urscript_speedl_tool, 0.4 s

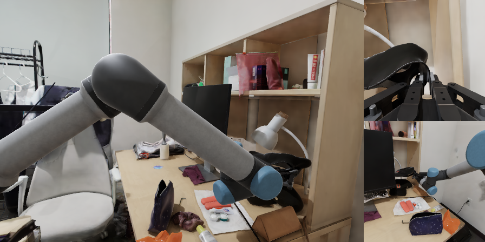R 404 259 661, 94 -13 32, 33 9 -94, 8. Camera 431, 0 12 99, 100 -3 0

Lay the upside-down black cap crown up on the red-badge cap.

speedl(in_tool([-0.094, -0.004, 0.006, -0.05, -0.15, -0.07]), a=5)
rq_move(254)
